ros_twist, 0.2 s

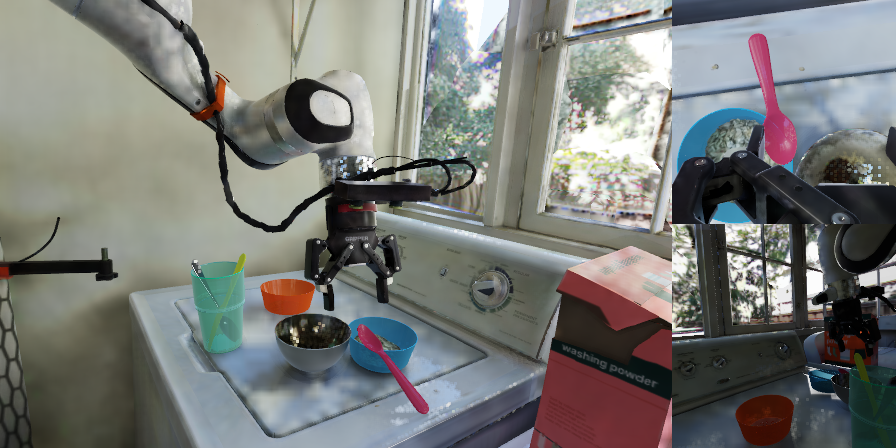R 606 -44 128, -2 -27 -96, -99 13 -1, 84. Camera 260 -485 348, 55 82 -17, 83 -55 6

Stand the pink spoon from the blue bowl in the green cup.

twist: {linear: {x: 0.039, y: 0.001, z: -0.008}, angular: {x: -0.04, y: 0.03, z: 0.27}}
gripper: {position: 0.084}
